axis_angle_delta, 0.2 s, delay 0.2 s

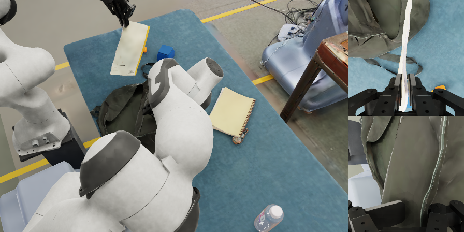R 370 23 157, -49 27 -83, 80 -25 -55, 0. L 401 333 344, 6 -11 -99, -51 85 -13, 8. Camera 172 -516 1048, 25 48 -84, 89 -45 0

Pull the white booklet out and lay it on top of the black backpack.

right position: 0.0 0.0 0.0; rotation: -0.61 0.64 -0.47 0.1; gripper: 0.0
left position: 3.1 4.7 -1.6; rotation: -0.41 0.11 -0.91 16.0; gripper: 0.0
